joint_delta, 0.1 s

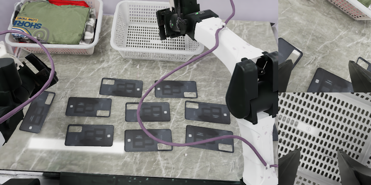R joints 19 137 120 -26 0 0, 586 -100 100, 70 25 -67, 33 -94 -1, 58. L joints 0 64 37 -5 -10 -29, 339 318 153, 84 17 -51, 38 -86 34, 85. Camera 9 12 702, 46 0 -89, 1 -100 0

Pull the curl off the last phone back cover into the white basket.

R500500500500500500501 L500500500493498504501
